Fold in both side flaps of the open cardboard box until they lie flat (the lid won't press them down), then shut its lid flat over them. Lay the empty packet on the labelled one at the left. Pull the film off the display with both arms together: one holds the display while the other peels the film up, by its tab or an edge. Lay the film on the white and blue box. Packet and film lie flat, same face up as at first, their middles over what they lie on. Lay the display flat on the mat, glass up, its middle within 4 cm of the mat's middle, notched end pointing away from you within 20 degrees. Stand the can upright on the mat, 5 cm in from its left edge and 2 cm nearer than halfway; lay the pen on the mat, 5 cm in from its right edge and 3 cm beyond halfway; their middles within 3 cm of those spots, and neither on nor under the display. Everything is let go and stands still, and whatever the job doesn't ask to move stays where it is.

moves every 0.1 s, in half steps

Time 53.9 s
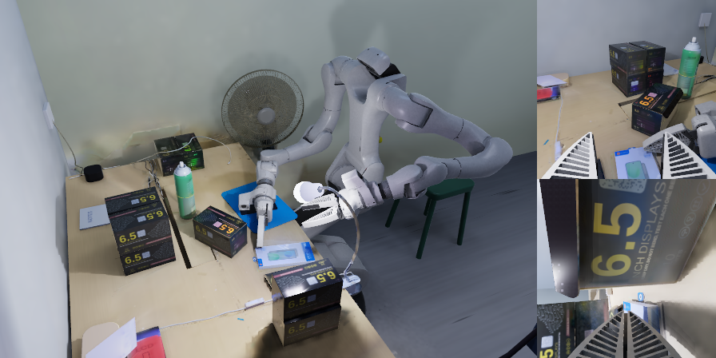C535 R490762522494530405502595530000e560728649 L525718508409542503503500600075e682673538

R500500500500500500524
R500500500500500500524
R500500500500500500518
hold
hold
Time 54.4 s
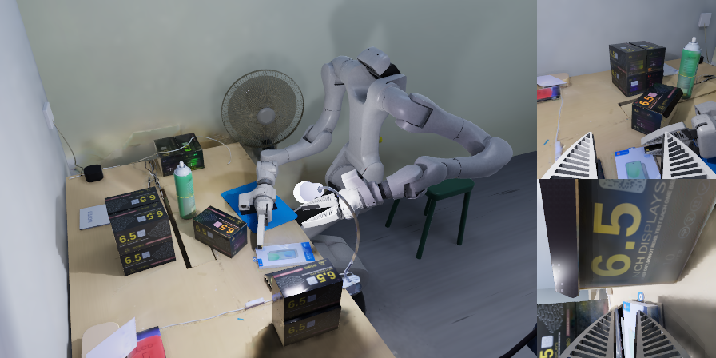C535 R490762522494530405502595530023e560728650 L525718508409542503503500600075e682673538

hold
hold
R495488521
R487476542501502503500
R496458577505506510500
R514442598507512517500
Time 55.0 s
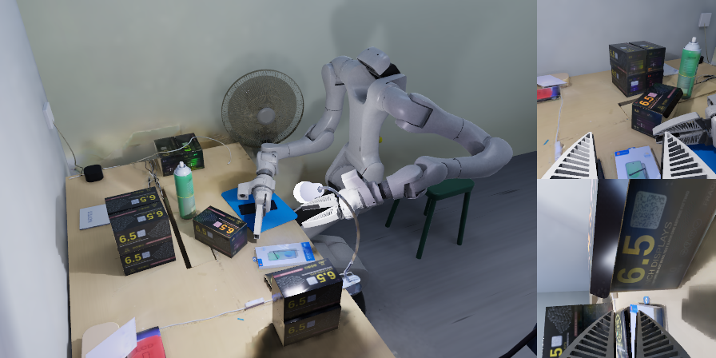C535 R487754532489531406498595531023e563729654 L525718508409542503503500600075e682673538

R503446611513518524500
R481456614516522527500
R452466612519524530500
R438472610523526531500
R430474607525528532500
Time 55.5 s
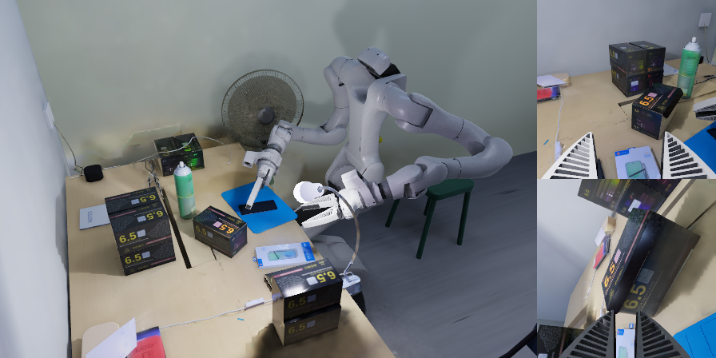C535 R477743559462538416483586547023e578731666 L525718508409542503503500600075e682673538

R429472606523528531500
R423478604525528530500
R417484602529528527500
R409490595530530523500
R402496593531532521500
